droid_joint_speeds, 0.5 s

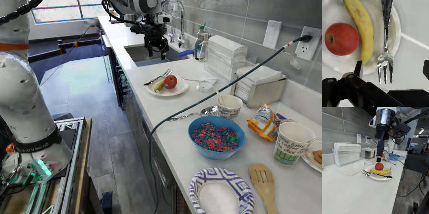R joints 27 17 14 -108 -8 127 13, 479 405 144, 4 -1 -100, -53 85 -3, 88. Camera 296 -535 472, 16 82 -55, 97 -22 -4

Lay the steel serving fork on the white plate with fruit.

[-0.03, 0.00, 0.02, -0.01, 0.00, 0.01, 0.00, 0.00]
